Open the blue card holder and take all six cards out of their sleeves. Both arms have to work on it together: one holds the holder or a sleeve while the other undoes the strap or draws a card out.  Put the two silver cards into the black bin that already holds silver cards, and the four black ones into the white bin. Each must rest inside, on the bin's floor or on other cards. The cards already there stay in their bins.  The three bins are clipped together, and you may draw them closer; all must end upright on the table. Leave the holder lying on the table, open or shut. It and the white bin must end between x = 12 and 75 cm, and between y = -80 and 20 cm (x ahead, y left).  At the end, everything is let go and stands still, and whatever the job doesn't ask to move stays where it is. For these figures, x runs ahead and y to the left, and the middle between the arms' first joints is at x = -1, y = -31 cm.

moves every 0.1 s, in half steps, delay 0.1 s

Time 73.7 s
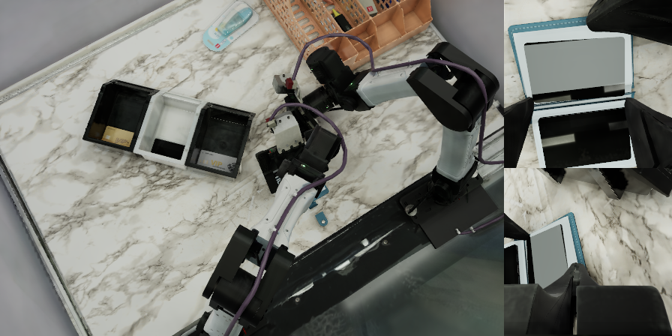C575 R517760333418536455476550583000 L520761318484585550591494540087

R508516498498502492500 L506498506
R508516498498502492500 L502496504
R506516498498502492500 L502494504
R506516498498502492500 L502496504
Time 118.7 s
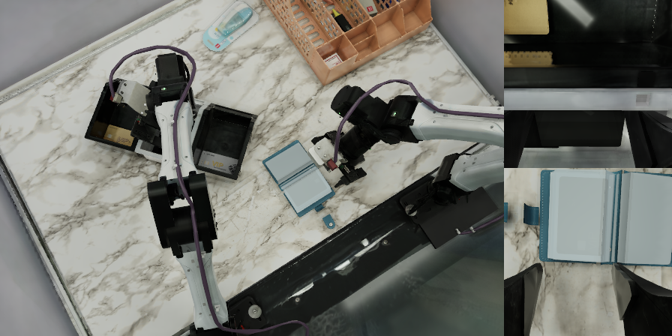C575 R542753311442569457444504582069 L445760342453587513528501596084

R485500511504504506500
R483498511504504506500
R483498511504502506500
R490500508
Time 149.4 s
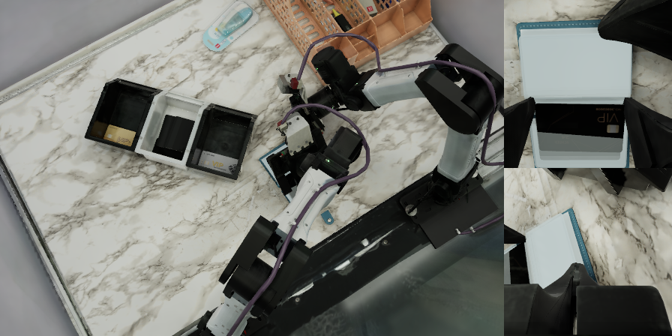C575 R520759333418537456478550584000 L523760319467580549585503553084

R506510496 L483472515516498509500
R506508496 L483474515514498509500
R506510496 L487478513510498506500
R506510496 L487482511508498506500
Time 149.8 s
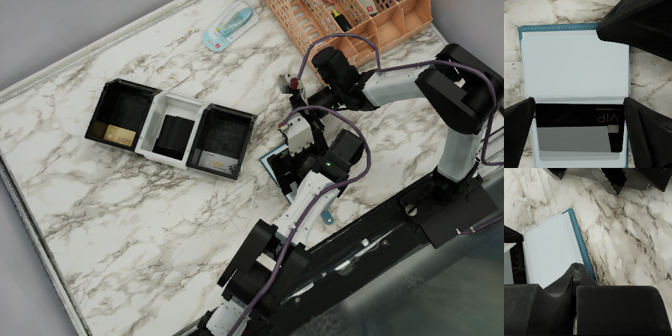C575 R520759333418537456478550584000 L523758319466578553585502553084

R506510496 L490490510506498504500
R506510496 L492498506
R506510496 L494504500
R506510496 L494504500
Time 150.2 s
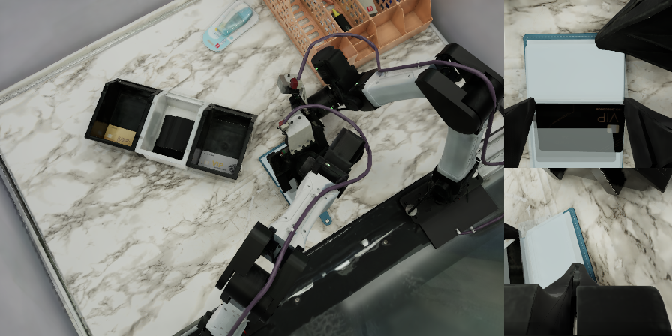C575 R520759333418537456478550584000 L522756320465575555585501553084

R506510496 L494504500
R506510496 L494504500
R506510496 L494504500
R506510496 L494504498
R506510496 L496504498
R506510496 L496504498
R506510496 L496504498
R506510496 L496504498
R506510496 L496504492496498500500
R506510496 L499502486
R506510496 L501502482494500498500
R506510496 L503502476492500498500
R506510496 L503502476492500498500
R506510496 L503502478492500498500
R506510496 L503502478492500498500
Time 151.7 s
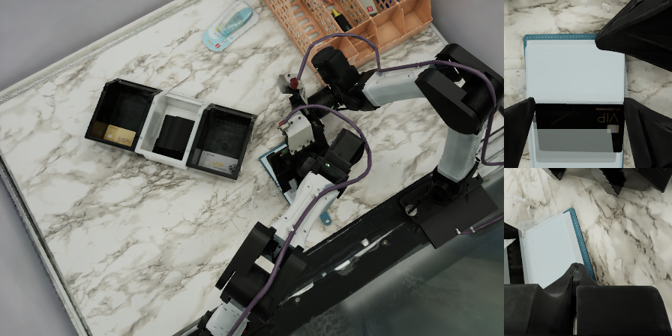C575 R520759333418537456478550584000 L522756320465575556585501553084

R506510496 L503500478492500498500
R506510496 L503500478492500498500
R506510496 L503500478492500498500
R506510496 L503500478492500498500
R506510496 L503502480492500498500
R506510496 L505504482492502498500
R506510496 L507508484492502498500
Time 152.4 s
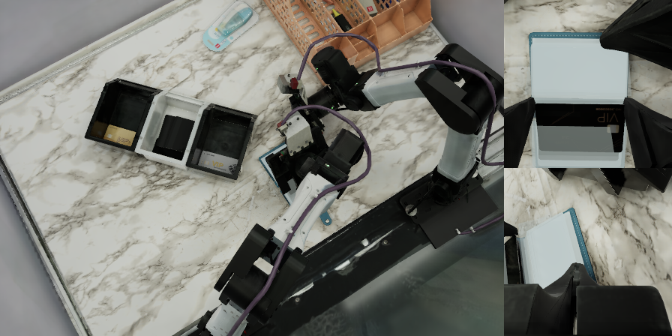C575 R520759333418537456478550584000 L521755319464575555584501554084

R506510496 L509508488494504498500
R506510496 L510508492494504498500
R506510496 L510506494496504498500
R506510496 L510504496
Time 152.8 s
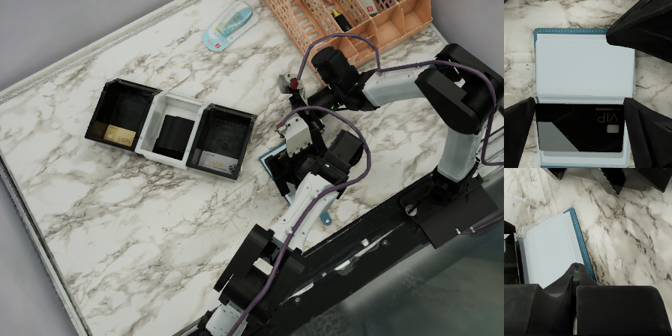C575 R520759333418537456478550584000 L521756318464577553584502554084

R506510496 L508502500
R506510496 L506502502
R506508496 L504502502
R506510496
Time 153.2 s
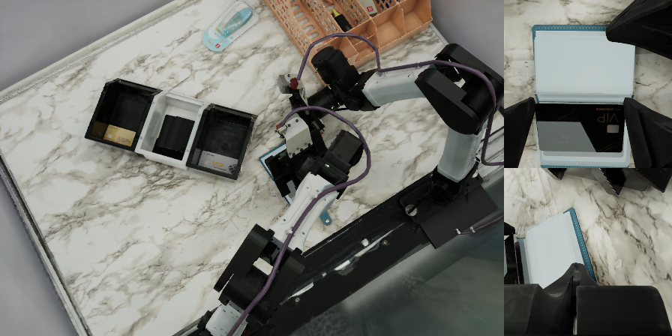C575 R520759333418537456478550584000 L521756318464577552584502554084

R506510496
R506510496
R506508496
R506510496
R506510496
R506510496
R506510496
R506510496 L498496510
R506510496 L495494518
R506508496 L489492528
R506510496 L484492535
R506510496 L478496539504500502500
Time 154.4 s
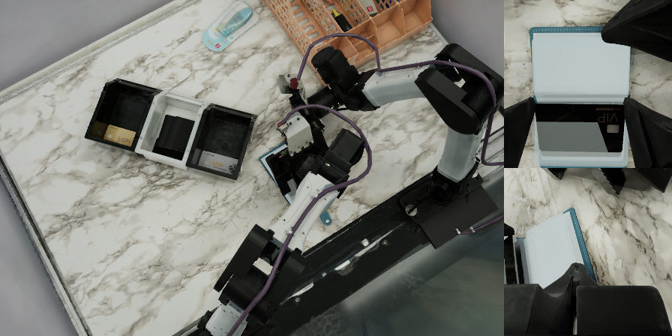C575 R520759333418537456478550584000 L522755319465577553585502553084

R506510496 L472500541
R506510496 L472500543506500504500
R506510496 L474498547508500504500
R506510496 L478480543510498504500
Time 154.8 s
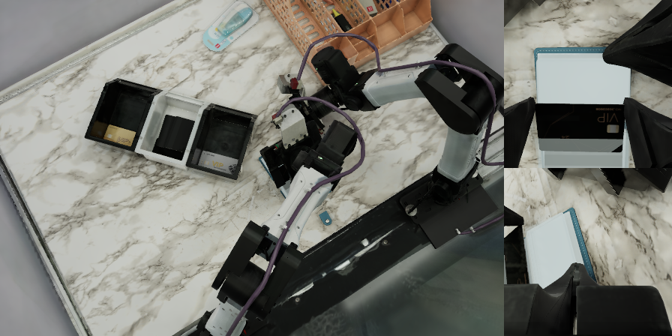C575 R520759333418537456478550584000 L518755323464577554585502553084

R506510496 L482462535510498504500
R506508496 L487440517506498502500
R506508496 L486424501500498500500
R506510496 L482434495
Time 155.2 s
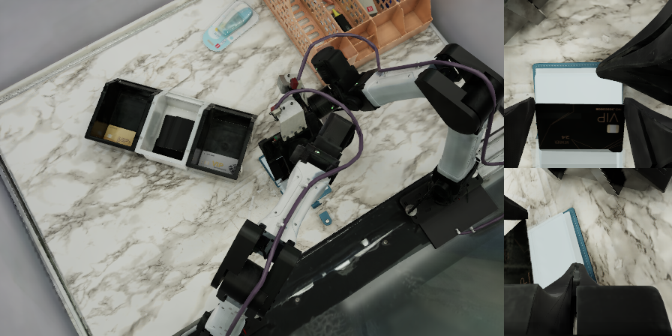C575 R520759333418537456478550584000 L518751326465575555585502552084

R506510496 L482446493
R508510496496502494500 L484458495
R508510494496502494500 L484466495
R508510494496502494500 L486466497
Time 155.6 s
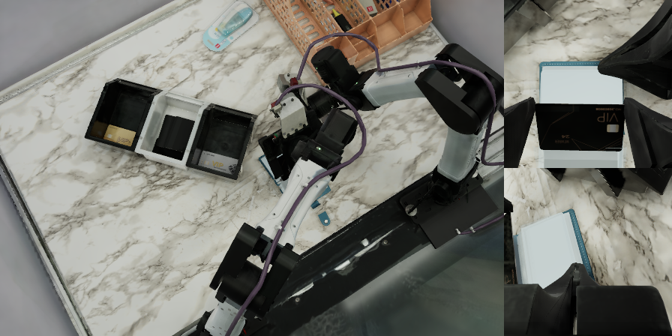C575 R519759333418537456478550584000 L517748326464576554585503552084

R508510494496502494500 L486466499
R508512494496502494500 L488468499
R510512494496502494500 L492478502
R510512494496502494500 L498488502
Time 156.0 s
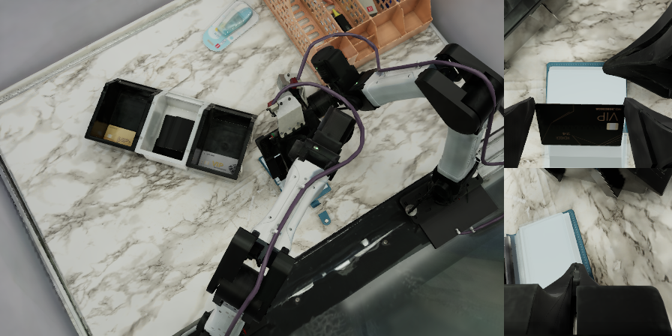C575 R519759333418537456478549584000 L515745325464576554585503553084

R510510494496502494500 L502496504
R510512494496502494500 L502502506
R510512494496502494500 L504502506
R510510494496502494500 L504502506
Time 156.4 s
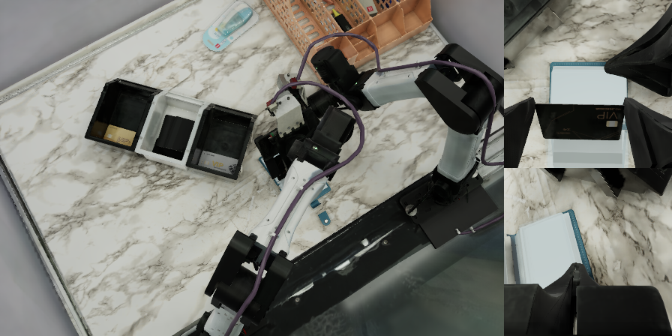C575 R519759333418537456478549584000 L515744325464576554585502553084

R510510494496502494500 L502502506
R508508496 L500506502
R508508494 L500508500
R508506494 L500508500
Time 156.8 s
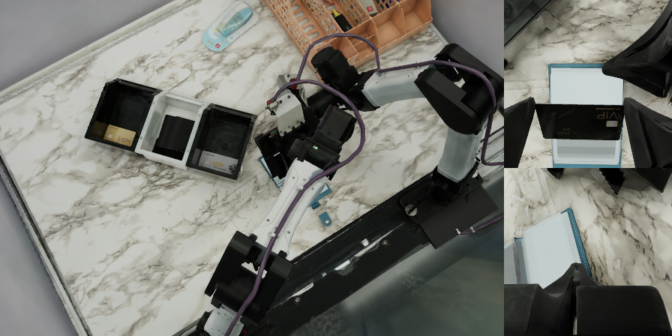C575 R520759333418538457478550584000 L515743326464576555585502553084

R508506494 L500508500
R508506496 L500508500
R508506496 L500508498
R508506494 L498508498
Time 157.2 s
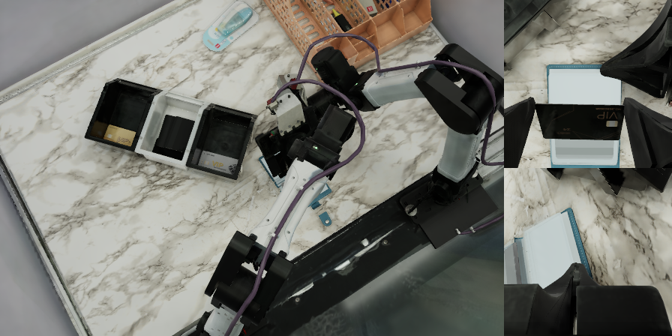C575 R520759333418538457478550584000 L516743326465575555585501553084

R508506494 L498510496
R508506494 L498510496
R508506494 L498510496
R508506496 L496510496
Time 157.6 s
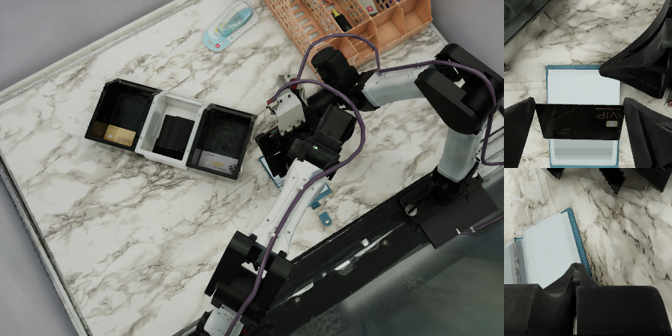C575 R520759333418538457478549584000 L516743326465575555585500553084

R508506496 L498508496
R508506496 L498506498
R508506496 L498504498
R506506496 L498504498
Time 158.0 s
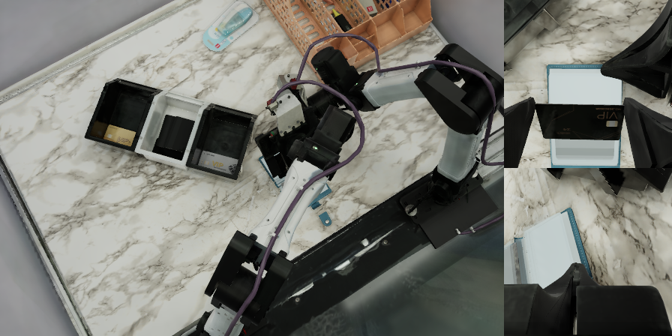C575 R520759333418538457478549584000 L516743326464576555585501553084

R508506494 L478484499494500498500
R508506496 L456462502490500496500
R508506494 L450452502488500493500
R508506494 L440438505487496487500
R508506494 L442428507489496483500
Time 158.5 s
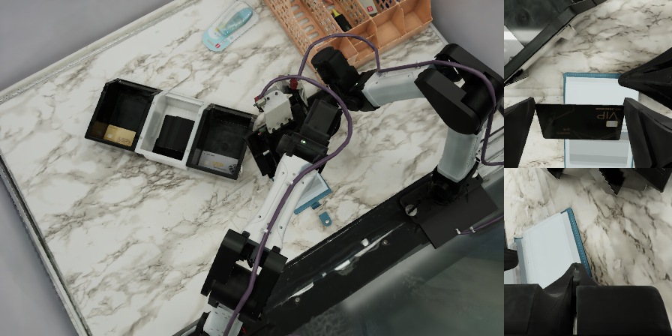C575 R520759333418538457478549584000 L508743327462578550583505556084

R508506496 L448428506491496482500
R506500496 L438442505491488482500
R502492498 L434456507491484482500
R502488498 L436464509491480482500
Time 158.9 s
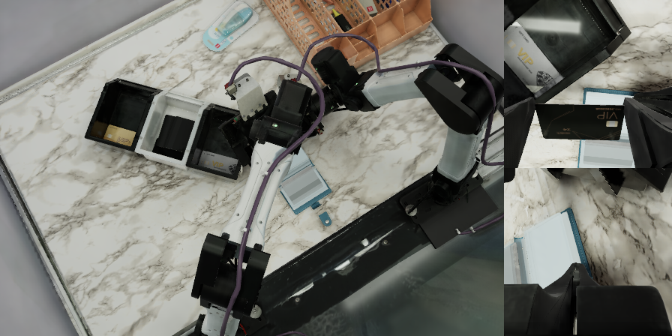C575 R520759333418538457478549584000 L497737329463582544579502562084

R502478498 L431474513489478481500
R502468498 L431486513487476481500
R502460498 L435498513485476481500
R498460502 L433502511485474481500
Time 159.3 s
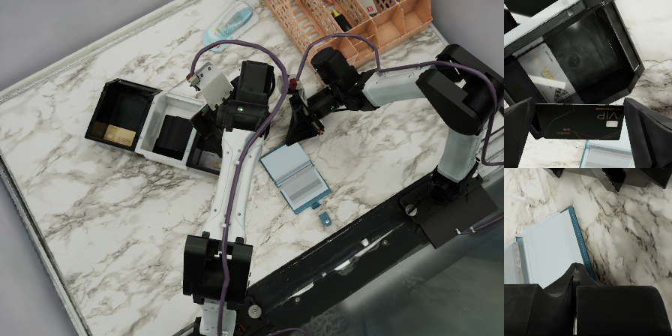C575 R520759333419540457480551584000 L483732333463585537570499572084

R496462506 L431498511485472479500
R492462506500498508500 L435494513487472479500
R492462506500498508500 L433494513487470479500
R490460506502498510500 L434496509487470479500
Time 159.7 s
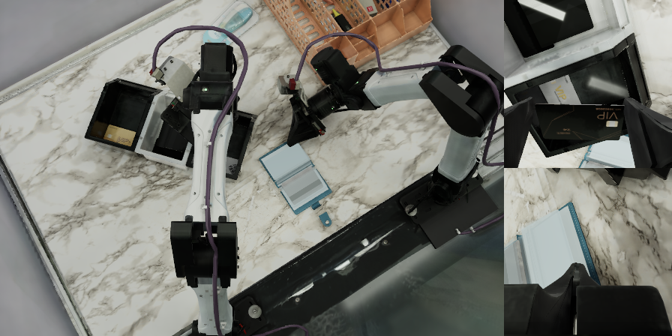C575 R521759332420542457483552584000 L470732337463589528558498581084

R490460506502498510500 L440498505487470479500
R496458500507490512540 L436500505485468479500
R498456496515484515540 L436502503485468477500
R496456496521482517540 L444504499485470477500
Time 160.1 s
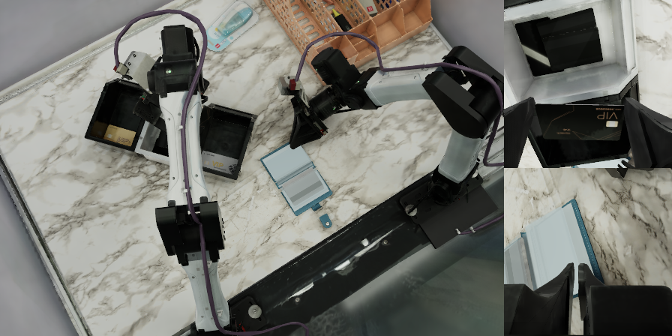C575 R523758330422543455483555582022 L456731342465591520544497590084

R498466504533480518533 L453530488481472479500
R498464500535476520528 L463552478479476479500
R496468504533480520517 L483554471479482479500
R494468504533480520500 L499560480485488483500
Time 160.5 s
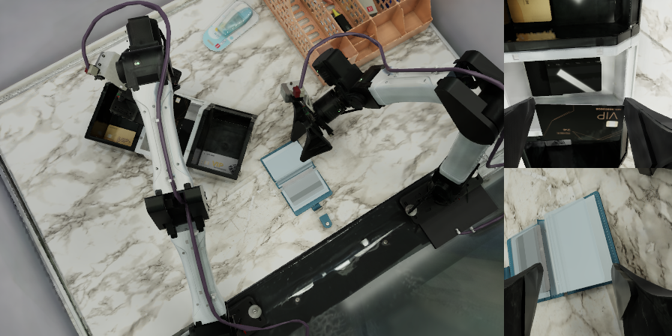C575 R526756327426546451475549584069 L445736345467594512532499595084

R494464502531478519500 L508566490493492488500
R492462502531478521500 L514570497498496490500
R490458502533476524500 L514578501504498492500
R492456500535474526500 L504544538526498499500
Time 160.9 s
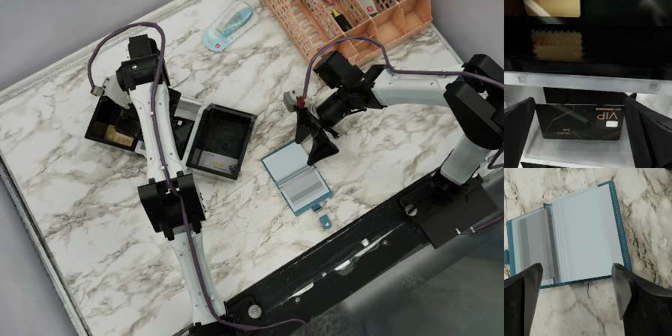C575 R529755325430550449467541585069 L445753337473596494529514595084

R488458501531476523500 L500510552532498501500
R490460498531474523500 L500504546528498501500
R492464496533474524500 L502514536520498499500
R501472484537476520500 L505510522514498499500
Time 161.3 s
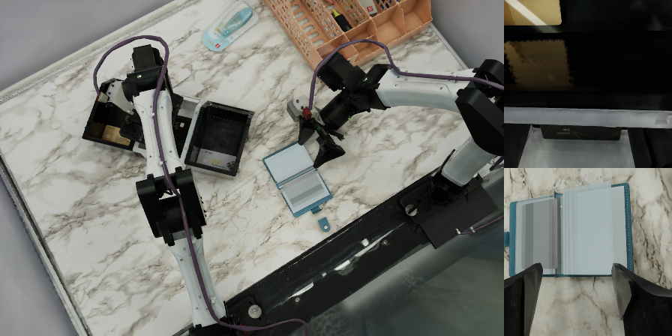C575 R532753323435555447457530585069 L444760340472596501529507595084

R509478472539482516500 L505498516510498498500
R505484478529488515500 L507494514510498498500
R507496482526494511500 L507494512508498496500
R498500494524498511500 L507494512508498496500
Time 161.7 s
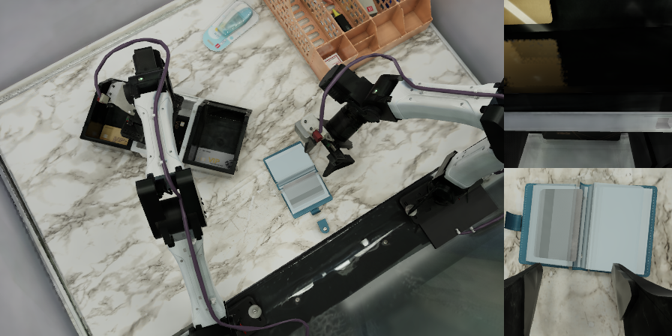C575 R536752317439561449448518584069 L444761341472596503529505596084

R498504490524498511500 L507494512508498496500
R486494499521498515500 L507494512506498496500
R478488507519500517500 L506494510506498498500
R474488509517502519500 L506494508
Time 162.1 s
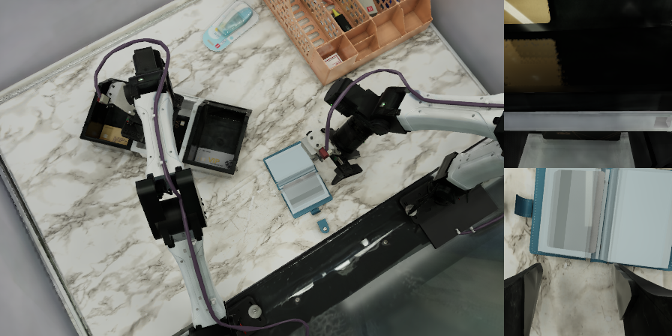C575 R541755313443567452446514583069 L444761341472596505528503596084

R478490503515502517500 L504494504
R478488501513502517500 L502494502
R474484503513502519500 L502494502
R474486505513502519500 L502494500
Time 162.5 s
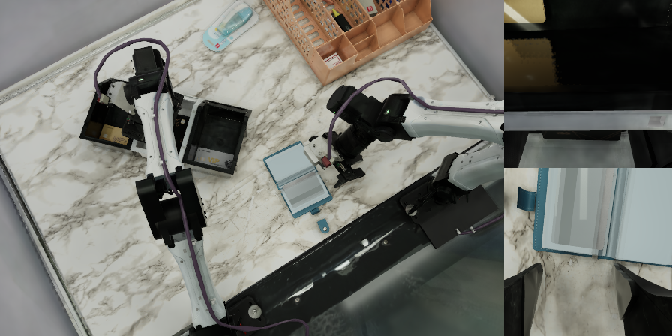C575 R543756312445570455446510583069 L444761342473596506527502596084

R472486505511502519500 L500494500
R468482509509502518500 L500494500
R463480512507502520500 L500494500
R463478512505502520500 L500496500
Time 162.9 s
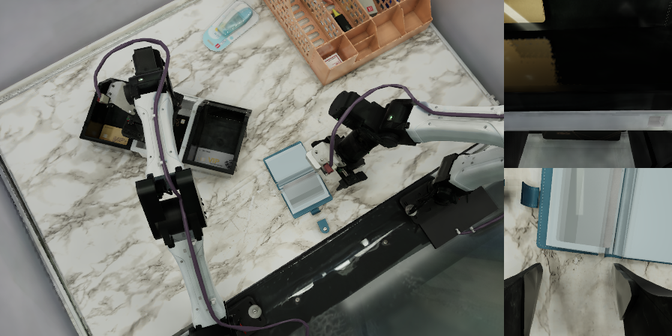C575 R544757310445572458446508584069 L444761342473596506527502596084

R463478512505502520500 L500496500
R463478512505502520500 L500496500
R465480510503502520500 L500496500
R472484509503500516500 L500496500
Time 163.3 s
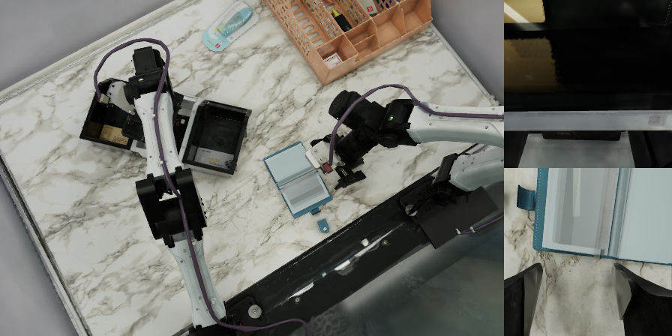C575 R542756311443571459446506584069 L444761342473596506527502596084

R478488505501500512500 L498496500
R484490501500498510500 L500496500
R490492500500498506500 L500496500
R496496498 L500496500
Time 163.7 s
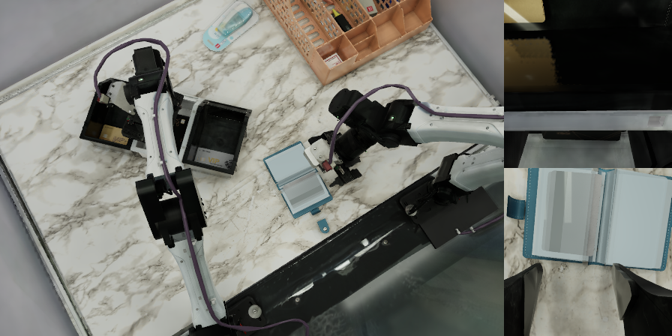C575 R540755312439569461447501585069 L444761342473596506527502596084

L500496500
L500496500
L500496500
L500496500
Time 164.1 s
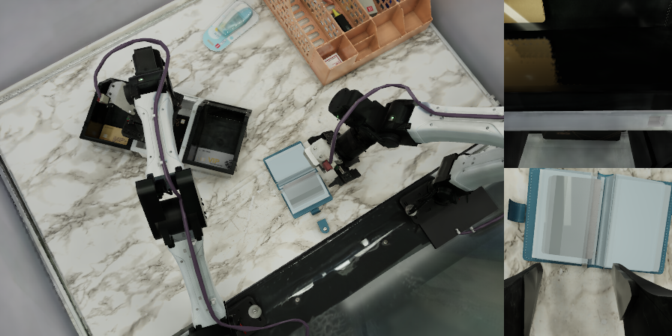C575 R539755312439568460446501584069 L444761342473596506527502596084

L500496500
L500496500500500500514
L500496500
hold
hold
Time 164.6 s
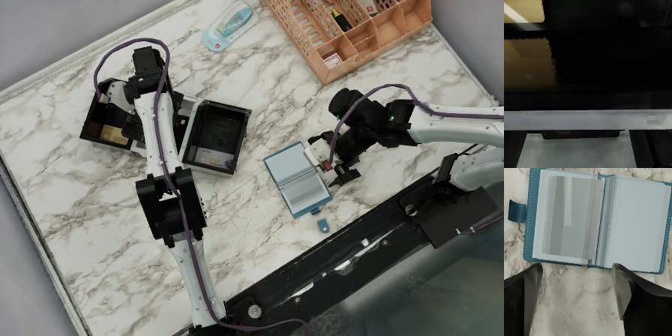C575 R539755312439568460446501584069 L444761342473596506527502596086

hold
hold
L500470496
L500440496
L500414496
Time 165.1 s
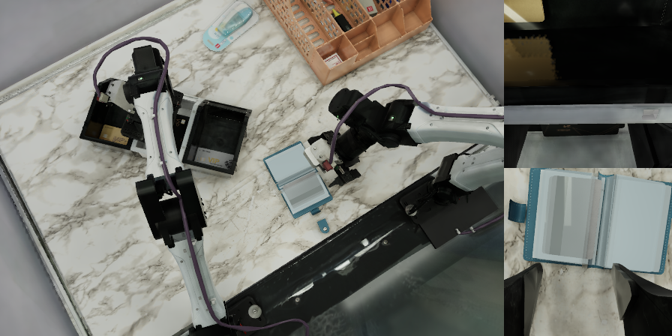C575 R539755312439568460446501584069 L444759343473596507527501596087

L502432490
L509444476490500498500
L514456467484500495500
L515446469484500495500
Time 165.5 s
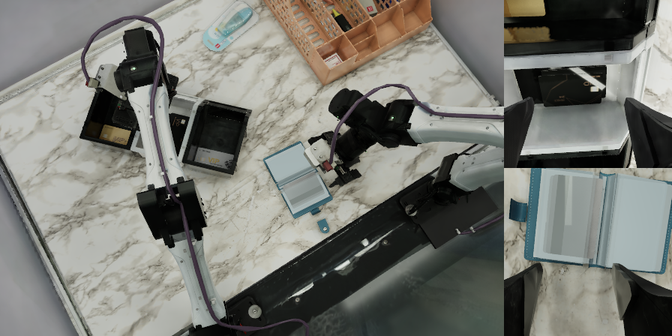C575 R539755312439568460446502584069 L444742345471595513527495596087

L513476473482500495500
L536522450478506499460
L559558429474514505460
L575542431487520511463
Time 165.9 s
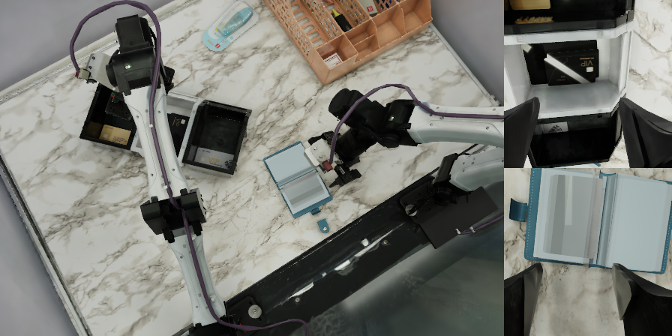C575 R539755312439568460446502584069 L446732340471595512528497596062

L573488477523524523489
L562470503539524528493
L556492495533522530500
L536518496519516525500
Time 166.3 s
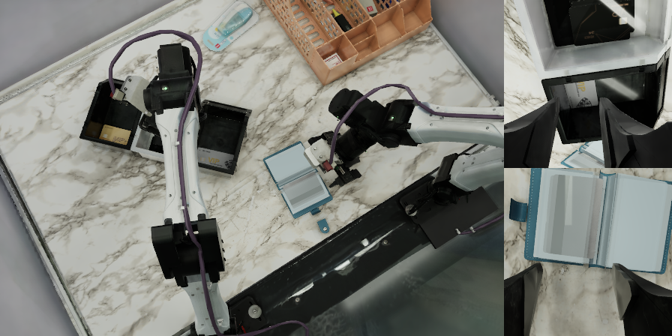C575 R539755312439568460446502584069 L461730329468593517539497592039

L538530492515514523500
L543528488515514523500
L553526470515518525500
L545514480515514523500
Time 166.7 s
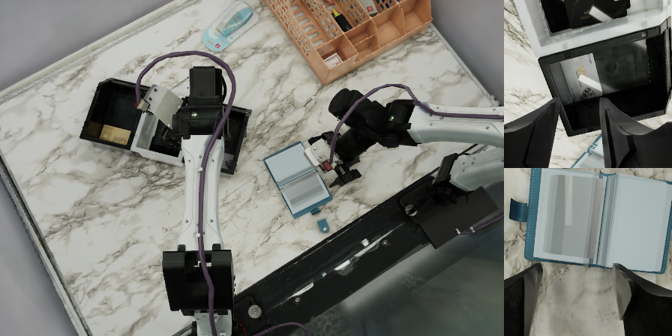C575 R539755312439568460446502584069 L470731323463589527549494587039

R500500492502506502500 L545508482517514523500
R501502484506510504500 L543514480517512525500
R503504476508514506500 L554526464515514527500
R503506480508514504500 L545524472511510523500
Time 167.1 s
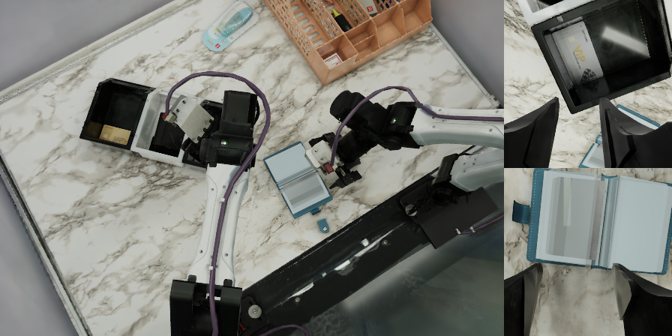C575 R540755310438568460446500584069 L480730318459583538558492581039

R498510490508516502500 L543522474515510523500
R494514498508518502500 L539524472517508523500
R496518496508518502500 L546534458517512527500
R496516498506516502500 L540528468515510523500
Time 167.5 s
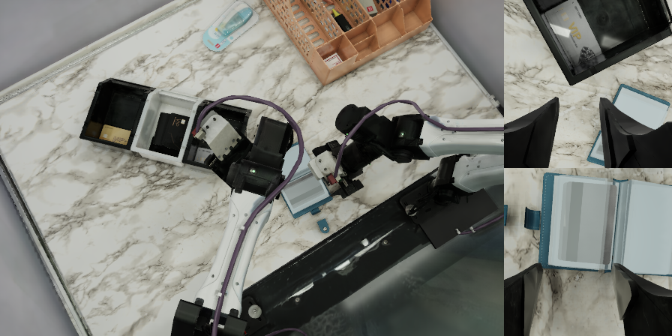C575 R541756306436568465449497586069 L490731311458577547567491574039

R494512504504514504500 L537526470517508523500
R492512508504510504500 L536530468519508525500
R494516508504508504500 L542538454519510529500
R496514506502506502500 L534534464515508525500
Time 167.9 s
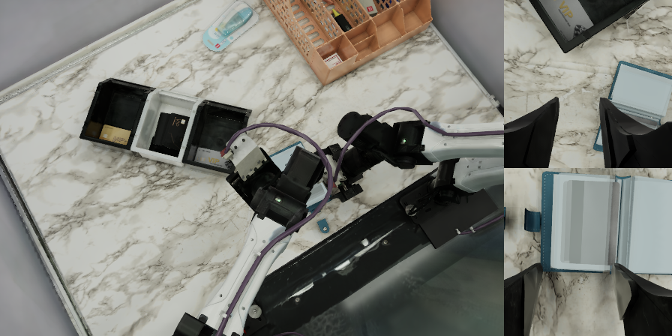C575 R541757306434568468452495588069 L499732303457570557574491566039

R496514506502506502500 L530532467517506525500
R498512504502506500500 L528534463519506525500
R498512504500506500500 L534540450521510529500
R500512504500506498500 L530536457517510527500
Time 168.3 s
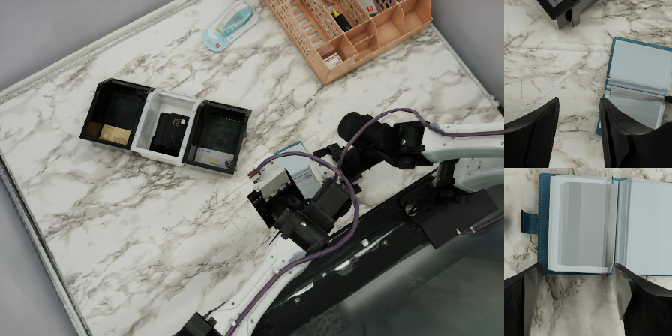C575 R540757306433567468452494588069 L508735296458563566581493559039

R500512502500506498500 L524536459519508527500
R502512502 L520542459518508533500
R500508502 L528554447518512539500
R500502502 L516548459514510537500
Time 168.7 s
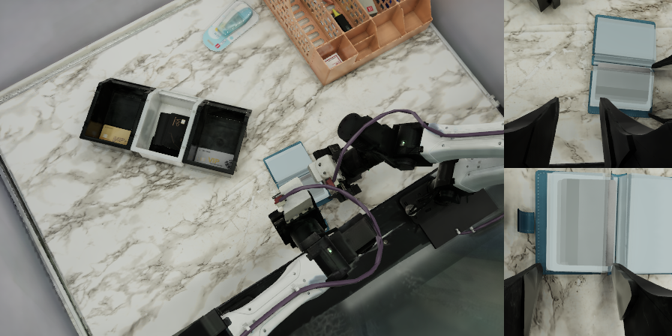C575 R540759306433568470454495589069 L518737289462555575586491550039

L515552479513504531500
L516554497513500525500
L516550503511498525500
L526550509509500520500
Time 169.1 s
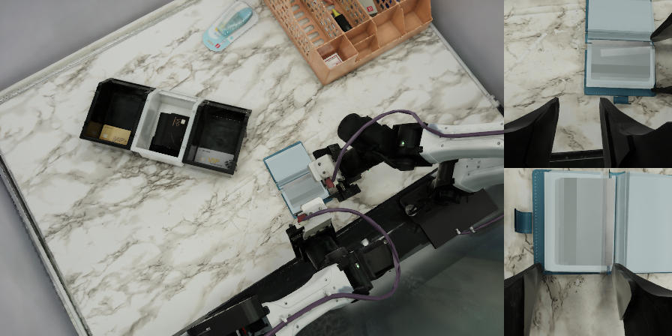C575 R540759307433568471455494589069 L524744284461549578589497546039

L527538517509500514500
L525536521509500512500
L515530517507502514500
L513530515507502514500
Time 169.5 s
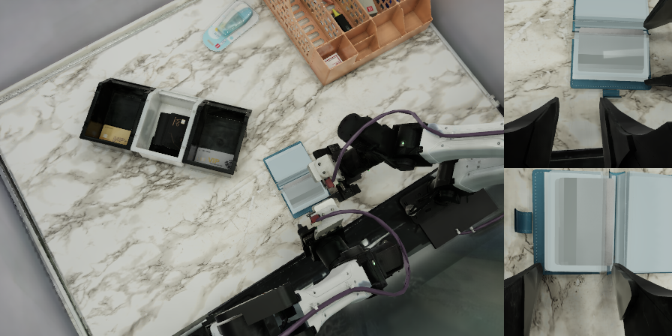C575 R540759307433568471455494589069 L529749285459548578588498547039

L511528515507502512500
L511530515507502512500
L509530514507502514500
L507528514507502514500
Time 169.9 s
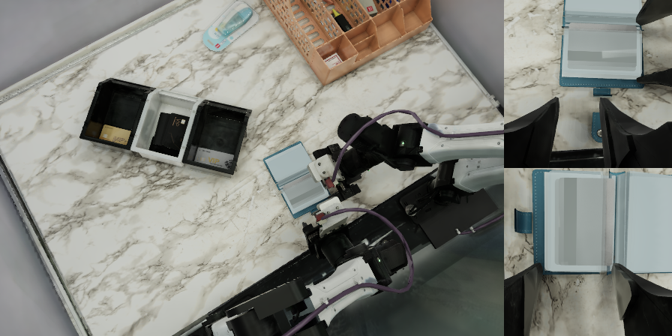C575 R540759307433568471455494589069 L531751287459548578588498547039

L509528514507502514500
L507528512507502514500
L503526512505502514500
L500524510505502514500
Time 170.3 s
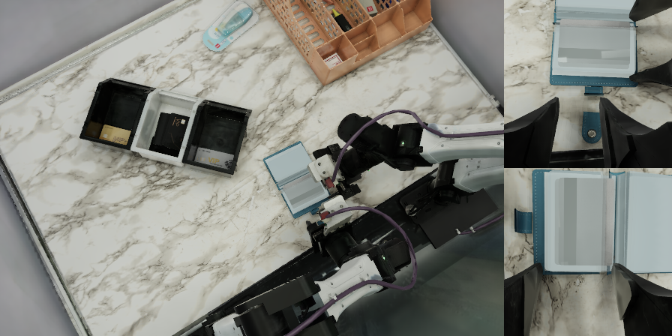C575 R540759307433568471455494589069 L534753288459547578588498547039

L496520508505502514500
L494518506505502514500
L492520506505502514500
L492520506505502514500
